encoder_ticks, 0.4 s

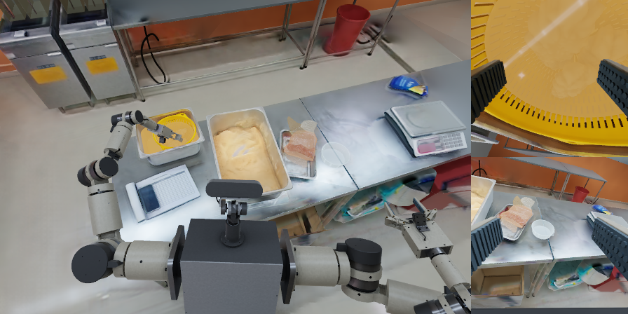R joints 158 27 136 119 117 -91 -151, 170 -523 442, 93 0 -36, 11 -96 26, 76. L joints -53 73 59 -33 16 -66 21, 646 318 106, 34 -30 -89, 35 92 -18, 75. Camera -183 1 1189, 56 0 -83, 3 -100 2
3848,2351,3597,3398,3380,1018,330,76,1450,2883,2722,1674,2233,1295,2290,75

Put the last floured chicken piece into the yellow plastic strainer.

3848,2351,3597,3398,3380,1018,330,76,1349,2844,2711,1622,2267,1237,2267,76
